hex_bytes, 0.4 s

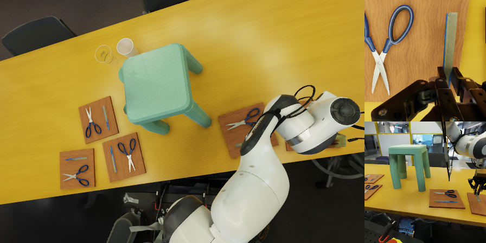R 281 890 92, 0 100 2, -100 0 -9, 11. Camera 965, -22 97 12, 98 22 0

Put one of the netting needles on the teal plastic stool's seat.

6B8B863AB7FC80E7BCFFE
